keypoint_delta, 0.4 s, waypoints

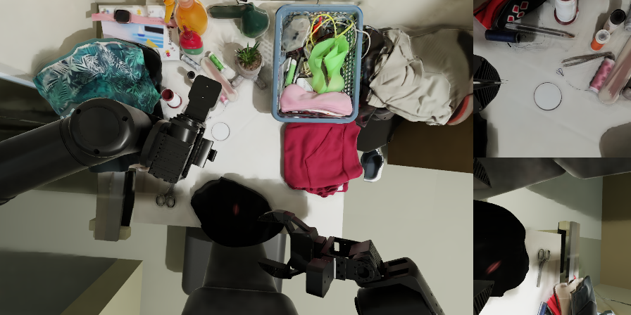R 45 576 -215, -86 51 -1, -1 0 100, 94. L -88 599 2, 0 100 0, 92 0 -38, 1. Camera 706, 1 100 -4, 100 -1 0

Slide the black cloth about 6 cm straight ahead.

R470520500500500539500500461 L500500499496501502505501500
